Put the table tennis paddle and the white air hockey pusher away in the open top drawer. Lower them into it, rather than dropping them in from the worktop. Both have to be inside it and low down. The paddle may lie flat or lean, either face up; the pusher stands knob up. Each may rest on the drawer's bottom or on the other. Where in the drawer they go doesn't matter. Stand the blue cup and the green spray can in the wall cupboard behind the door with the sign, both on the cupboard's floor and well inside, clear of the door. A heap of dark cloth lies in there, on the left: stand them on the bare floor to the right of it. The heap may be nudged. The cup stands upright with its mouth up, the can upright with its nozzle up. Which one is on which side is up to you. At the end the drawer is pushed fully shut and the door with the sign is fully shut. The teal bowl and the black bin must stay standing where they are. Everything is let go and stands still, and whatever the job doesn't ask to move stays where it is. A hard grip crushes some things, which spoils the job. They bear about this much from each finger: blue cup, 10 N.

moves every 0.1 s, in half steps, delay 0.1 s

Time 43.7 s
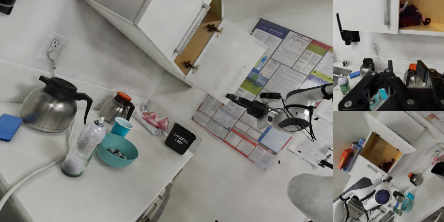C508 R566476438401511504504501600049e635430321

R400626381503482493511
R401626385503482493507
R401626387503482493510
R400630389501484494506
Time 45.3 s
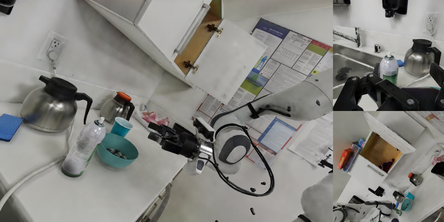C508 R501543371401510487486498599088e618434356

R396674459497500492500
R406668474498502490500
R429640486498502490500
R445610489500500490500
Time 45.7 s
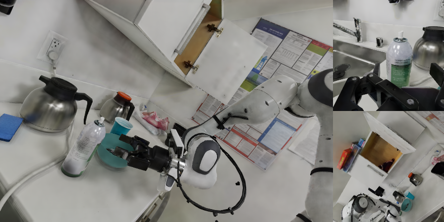C508 R487564366401510487487500599088e604448379

R466570492503498491500
R482538491503498491500
R494518491503496491500
R502508489503496491500
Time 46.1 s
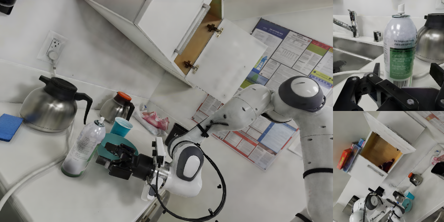C508 R483572366401510488488501599088e597457387

R504506487503496491500
R506506487503496491500
R506504487503496493500
R505498491
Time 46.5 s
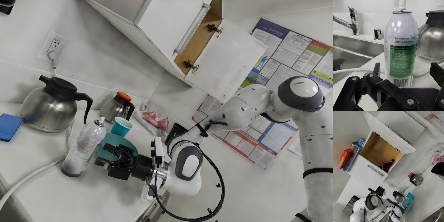C508 R483573365402513487487501599088e597457387

R503494495
R504492499
R504494501
R504496499
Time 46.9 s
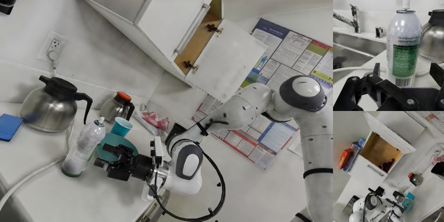C508 R483573365402514486486499599088e597457386

R506498499
R506500497
hold
hold
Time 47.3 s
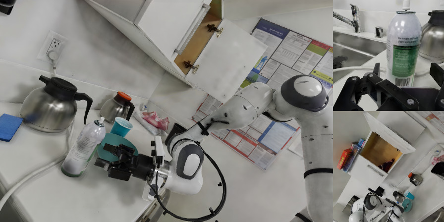C508 R483573365402515487486499599088e597456385

hold
hold
hold
hold
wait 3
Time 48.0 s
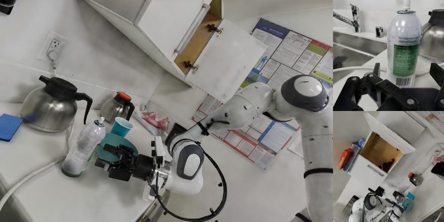C508 R483573364402514487486500599088e597456385

hold
R482498499
R465498496
R438498492
R417504488
R418512486
R427522486
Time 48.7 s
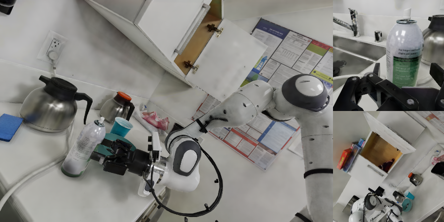C508 R475569363402512487487499599088e595457384

R448528493
R467532500
R480534503499500494493
R487532504499500494493
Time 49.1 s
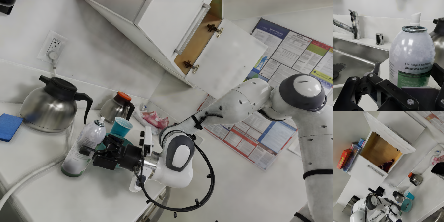C508 R470569362402512486486500599085e592459383

R489530504499500494491e492528524
R490524502e494526523
R492516499500500498492
R496508501
